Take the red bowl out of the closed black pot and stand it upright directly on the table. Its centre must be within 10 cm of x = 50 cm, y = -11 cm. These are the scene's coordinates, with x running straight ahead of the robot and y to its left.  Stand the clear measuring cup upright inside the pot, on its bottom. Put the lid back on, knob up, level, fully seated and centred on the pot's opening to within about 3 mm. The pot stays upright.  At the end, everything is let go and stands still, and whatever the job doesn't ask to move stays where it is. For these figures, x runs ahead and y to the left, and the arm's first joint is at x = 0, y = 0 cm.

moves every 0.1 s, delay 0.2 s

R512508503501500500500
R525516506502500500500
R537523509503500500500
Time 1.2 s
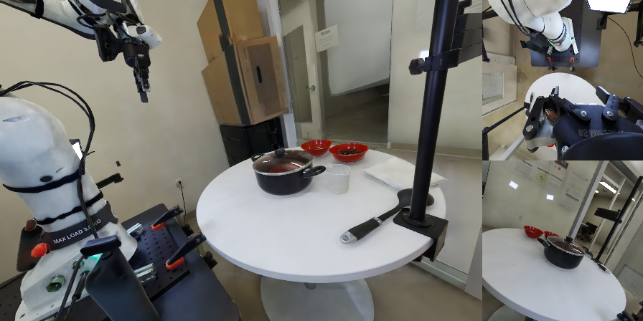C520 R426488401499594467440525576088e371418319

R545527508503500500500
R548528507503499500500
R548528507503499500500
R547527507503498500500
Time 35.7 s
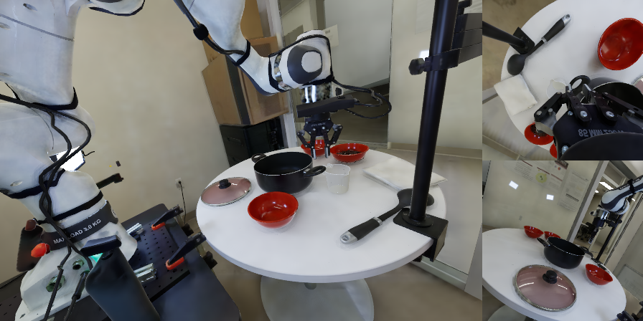C520 R557564385495600495404497526032e464448338

R542513514507497506500
R537514513507497504500
R534514512506498502500
R530513509506498501500
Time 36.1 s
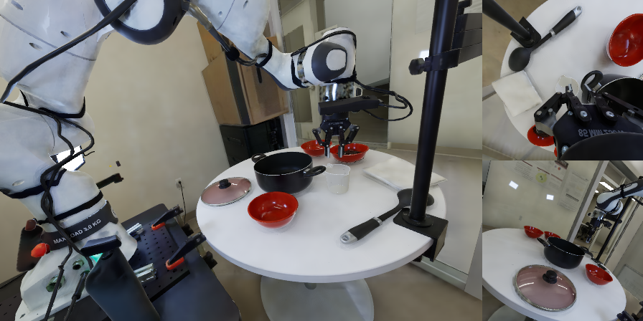C520 R566566387490599497404491525032e470459340

R526511507505498501500
R522508505505497501500
R520506505504497501500
R518506504504497500500
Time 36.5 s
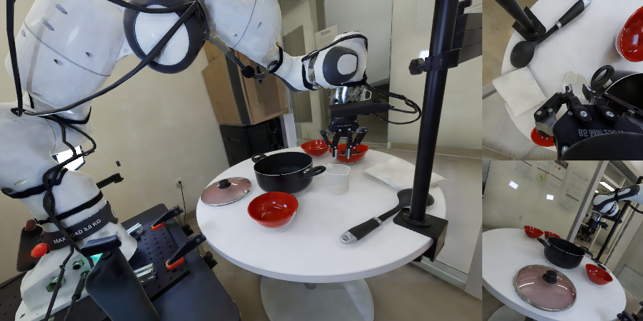C520 R573570389489599499404489525032e474470344

R517506504504498500500
R516506503504498500500
R514505502504497500500
R511504502504497500500
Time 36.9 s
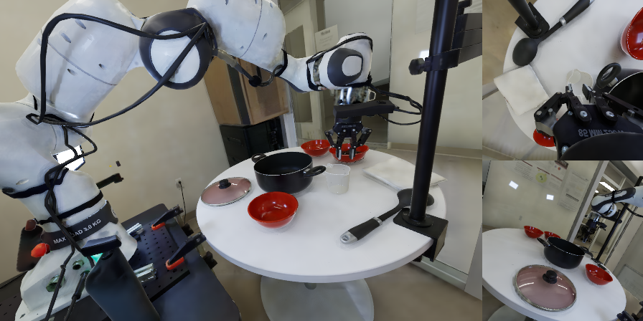C520 R576571390489599499404489525032e476476346

R509502501504497500500
R507501501504497501500
R506501500504497501500
R505501500504497500500
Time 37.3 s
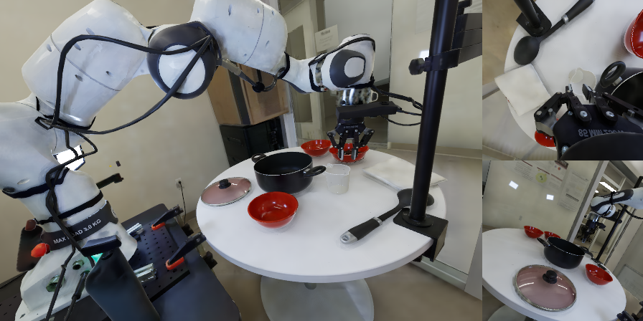C520 R578572390489599499404489525032e476479347

R504501501503498500500
R502501501
R502500501
hold
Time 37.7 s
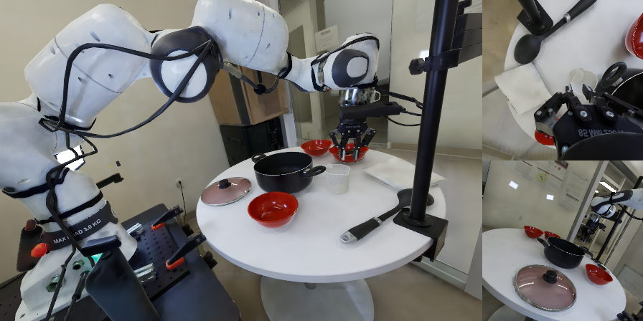C520 R579572390488599502403488523032e476481348

hold
hold
hold
hold
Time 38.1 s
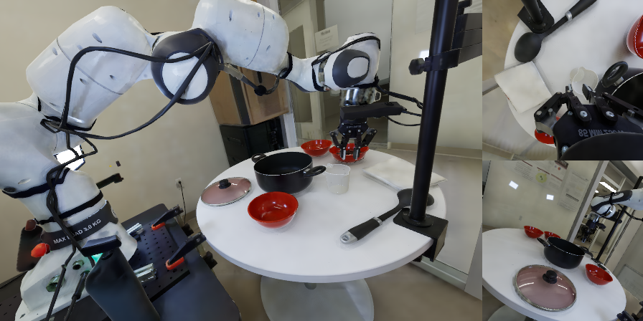C520 R579573391488599502403488523032e476482348

R500512500
R500521500
R501527501
R503523501
R505520502
R506516502
R506514502
